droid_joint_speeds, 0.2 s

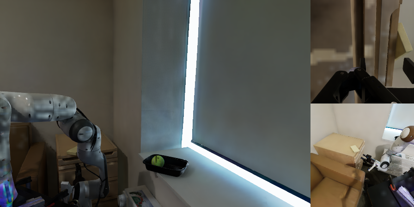R joints -17 95 12 -85 108 82 -96, 562 209 -73, 57 76 32, -18 -26 95, 62. Camera -371 -820 530, 88 45 -13, 46 -89 2

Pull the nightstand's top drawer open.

[0.02, 0.02, 0.02, 0.07, 0.03, 0.03, 0.02, 0.31]
